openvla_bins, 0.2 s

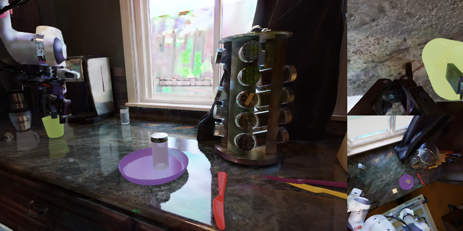R -474 17 753, -8 96 28, -89 -19 41, 45. Camera 252, -3 -97 -23

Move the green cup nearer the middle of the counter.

128 128 128 128 128 128 124
